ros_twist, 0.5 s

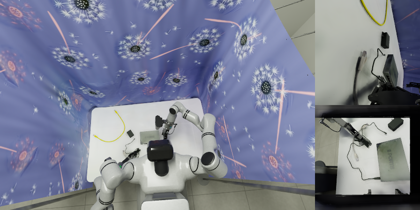R 226 -38 91, -36 24 -90, 92 -5 -38, 66. L 133 194 41, 59 -57 -57, 41 -40 82, 13. Camera -23 15 1324, 39 -2 -92, -8 -100 -1

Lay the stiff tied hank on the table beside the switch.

right_twist: {linear: {x: 0.000, y: 0.000, z: 0.000}, angular: {x: 0.00, y: 0.00, z: 0.00}}
right_gripper: {position: 0.066}
left_twist: {linear: {x: 0.003, y: -0.002, z: -0.001}, angular: {x: 0.00, y: 0.00, z: 0.00}}
left_gripper: {position: 0.001}
